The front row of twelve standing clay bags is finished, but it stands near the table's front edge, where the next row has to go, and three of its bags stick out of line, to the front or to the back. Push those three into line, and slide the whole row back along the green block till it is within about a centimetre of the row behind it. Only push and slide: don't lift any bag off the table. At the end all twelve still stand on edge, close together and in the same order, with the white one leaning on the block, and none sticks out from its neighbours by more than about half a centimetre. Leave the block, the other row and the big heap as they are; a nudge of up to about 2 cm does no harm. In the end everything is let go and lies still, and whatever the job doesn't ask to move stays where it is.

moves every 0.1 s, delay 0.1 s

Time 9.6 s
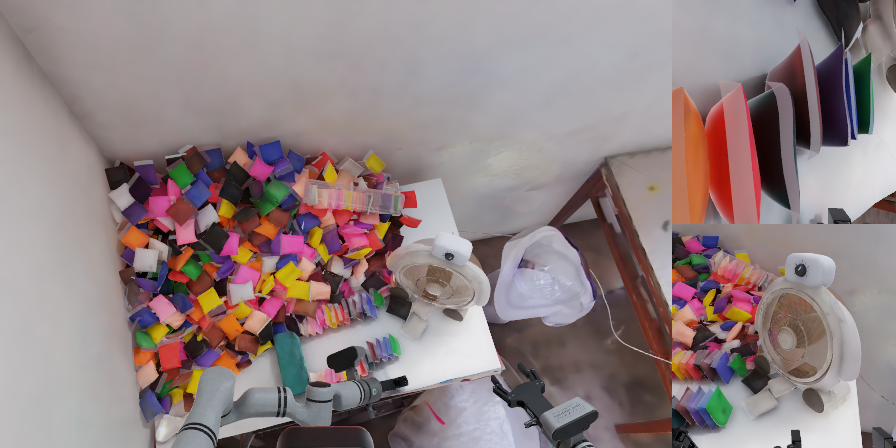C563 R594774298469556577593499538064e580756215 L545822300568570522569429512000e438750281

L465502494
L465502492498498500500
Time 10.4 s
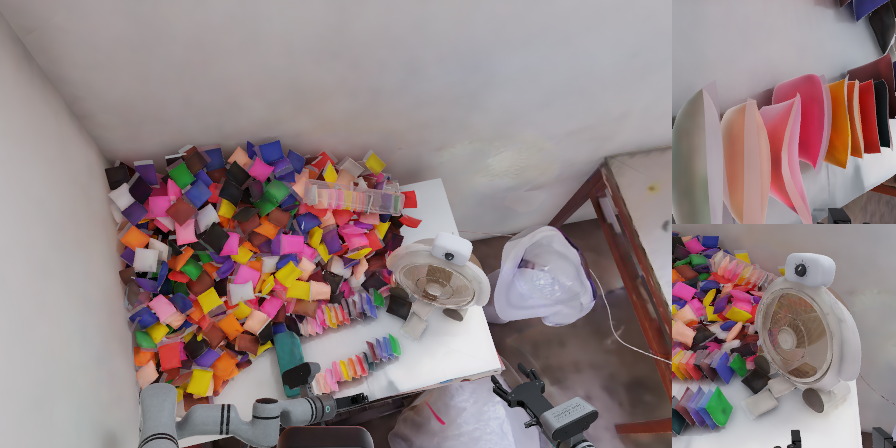C563 R594774298469556577593499538064e580756215 L518821290569570520569429514000e410752272

L471502507504499501500
L480501514504500501500e485498490
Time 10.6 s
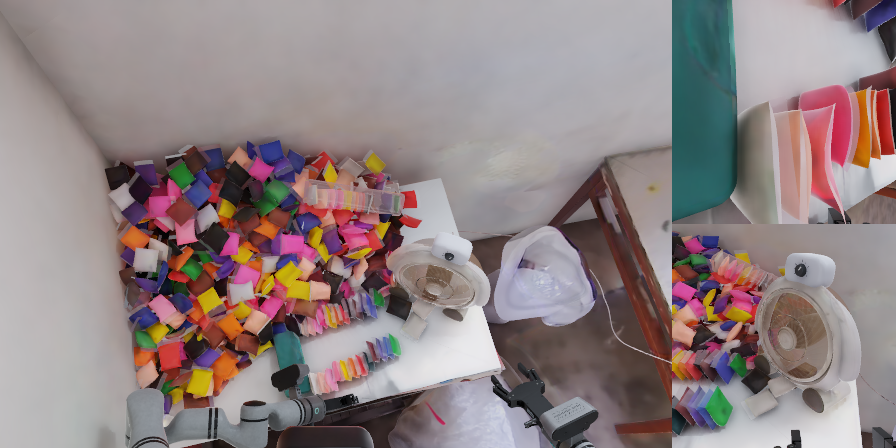C563 R594774298469556577593499538064e580756215 L512822290568570521569429514000e405751270

L489501519e494498498
L495500521
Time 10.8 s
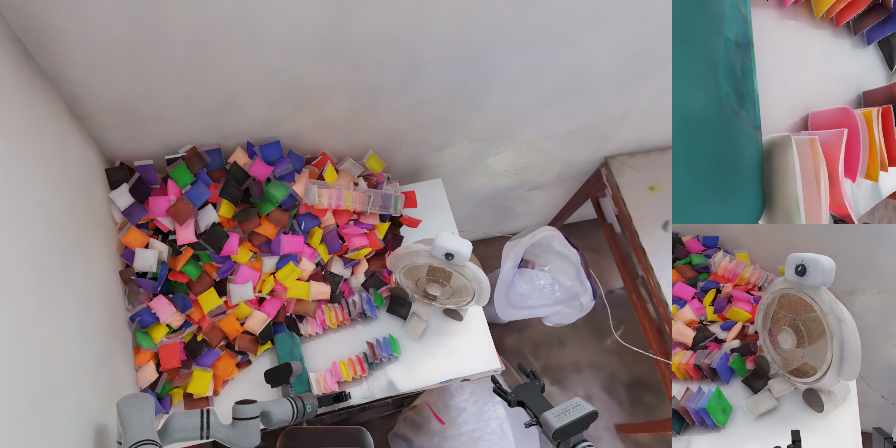C563 R594774298469556577593499538064e580756215 L509822294568570523570429511000e402750269

L495501519
L496500514
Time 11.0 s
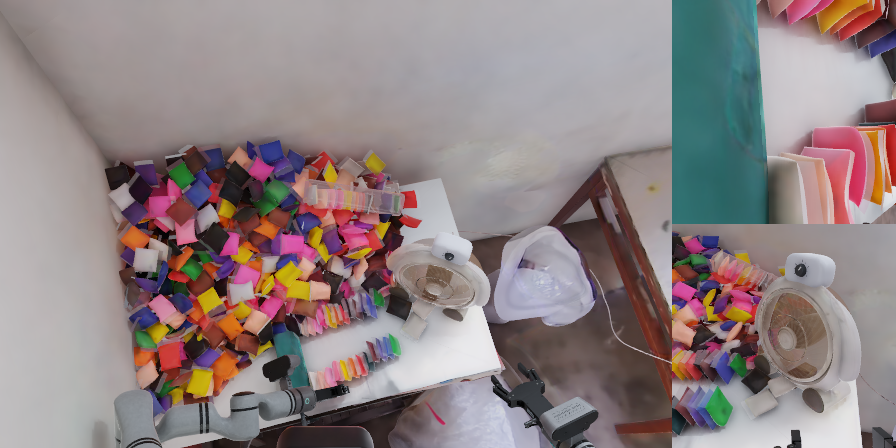C563 R594774298469556577593499538064e580756215 L508822297568570523569429512000e402749270

L497500512
L497500511
